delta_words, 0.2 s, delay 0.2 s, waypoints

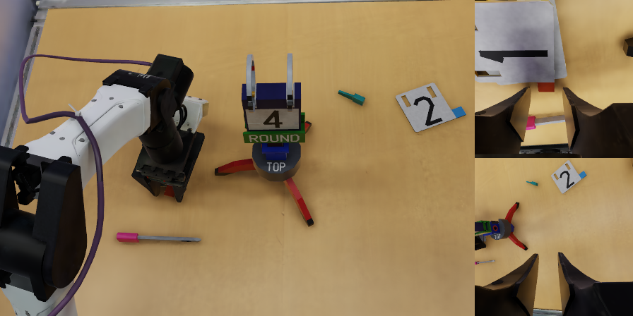R 274 542 281, -11 64 76, 90 39 -20, 24. L -202 838 352, -1 100 0, 96 1 -28, 39. Camera 854, -9 90 43, 99 10 0

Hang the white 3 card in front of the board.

R up 1 cw 1 open 1 L down 1 away 1 tipaway 0 close 35
